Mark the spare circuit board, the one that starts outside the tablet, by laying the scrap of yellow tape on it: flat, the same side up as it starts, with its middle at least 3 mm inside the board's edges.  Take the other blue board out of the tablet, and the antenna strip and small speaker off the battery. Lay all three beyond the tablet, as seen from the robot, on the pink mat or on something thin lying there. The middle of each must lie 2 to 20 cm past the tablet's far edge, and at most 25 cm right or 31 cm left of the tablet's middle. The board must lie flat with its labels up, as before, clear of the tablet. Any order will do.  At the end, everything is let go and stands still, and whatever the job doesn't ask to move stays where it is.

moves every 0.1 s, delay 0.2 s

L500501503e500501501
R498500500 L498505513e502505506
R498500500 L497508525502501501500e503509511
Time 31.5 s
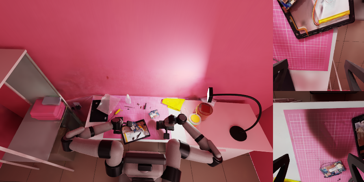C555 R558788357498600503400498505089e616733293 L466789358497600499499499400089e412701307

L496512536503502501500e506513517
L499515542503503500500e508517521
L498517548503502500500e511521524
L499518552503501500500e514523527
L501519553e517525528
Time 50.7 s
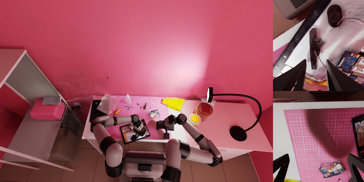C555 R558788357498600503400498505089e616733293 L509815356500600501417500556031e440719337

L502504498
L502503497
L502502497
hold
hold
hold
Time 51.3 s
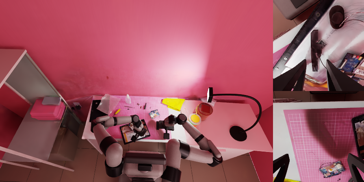C555 R558788357498600503400498505089e616733293 L509816356500600501417500556031e441720337

L499501500
L499502500
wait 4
L500501501500500500495
L500501501500500500495
L499501501500500500493
L499501500500500500493
L499501500500500500493
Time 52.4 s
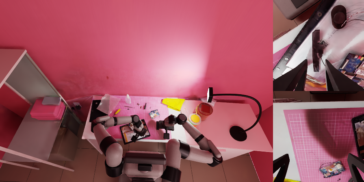C555 R558788357498600503400498505089e616733293 L510816356500600500417500556027e441720337

L499501500500500500493
L499501499500500500493
L499501499500500500493
L499501499500500500494
L499501499500500500495
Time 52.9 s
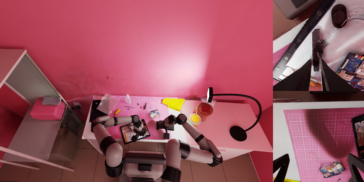C555 R558788357498600503400498505089e616733293 L510816356501600501417500556014e441720337

L498501499500500500495
L498501499500500501495
L499501499500500501495
L499501499499500500495
L499501499499500500495
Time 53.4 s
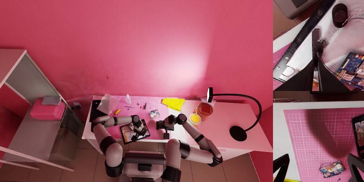C555 R558788357498600503400498505089e616733293 L510816356501600501417500556007e441720337

L498497499500500501506
L498493499
L499480499
L498469500
L499475504
L496489506
L496496501
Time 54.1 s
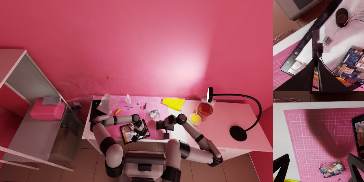C555 R558788357498600503400498505089e616733293 L511810355501600500417501556007e440716337

L496497500
L496498500
L497498500
L498498500
hold
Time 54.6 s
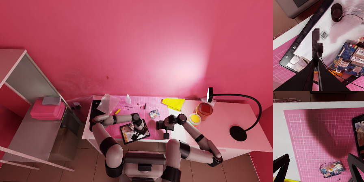C555 R558788357498600503400498505089e616733293 L511809356501600501417500555007e440715337

hold
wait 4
L501501509500496499500e501502501
L502501531502485498500e502505502
L501503559505471497500e504510504
L491506580506458498500e506514505
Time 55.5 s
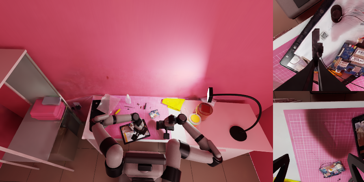C555 R558788357498600503400498505089e616733293 L511808358501600501415501552007e440715337

L481508582503451498500e508518506
L469509578500447498500e509519506
L458513564497447498500e508518505
L455517544494452498500e507517503
L463517526493463498500e506515502
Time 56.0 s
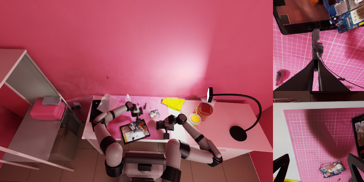C555 R558788357498600503400498505089e616733293 L500808399500600509404503473007e442720339

L480514511494477498500e505511502
L496508501497491498500e504506501
L505505498
L505503499
L504502500
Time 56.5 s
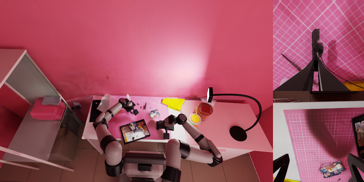C555 R558788357498600503400498505089e616733293 L486813411500600501427500432007e444725340

L504502500
L504503499
L503502499
L501502499
hold
hold
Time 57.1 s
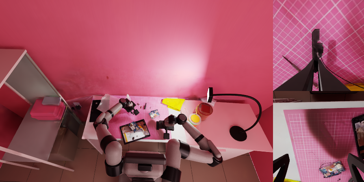C555 R558788357498600503400498505089e616733293 L487813410500600500427500432007e444725340

L500504500
L500507500
L501509500
L499507501
L499505501
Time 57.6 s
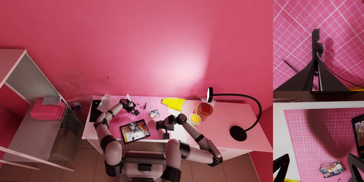C555 R558788357498600503400498505089e616733293 L488815410501600500427500432007e445726340

L500504501
L499505501
L499505501
L500504501
L500502501
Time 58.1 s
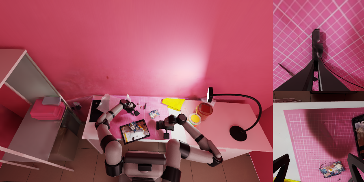C555 R558788357498600503400498505089e616733293 L487818410500600500427500431007e446727340

hold
hold
hold
L499500501501501500515
L499500501500501501515
L499497500500500501510
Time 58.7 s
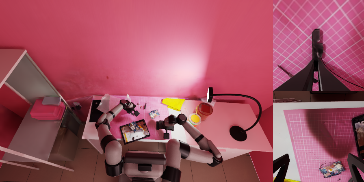C555 R558788357498600503400498505089e616733293 L487819410501600500427501432009e446728340

L500494500
L499480500
L499468499
L494473504
L491488505
